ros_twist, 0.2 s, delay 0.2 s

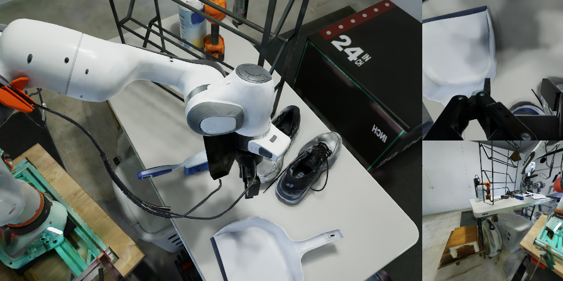R 440 -448 151, -18 -20 -96, 60 75 -27, 66. Camera 134 -605 947, 37 34 -86, 68 -74 0

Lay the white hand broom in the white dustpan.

twist: {linear: {x: 0.013, y: 0.233, z: -0.023}, angular: {x: 0.33, y: -0.22, z: 0.36}}
gripper: {position: 0.065}
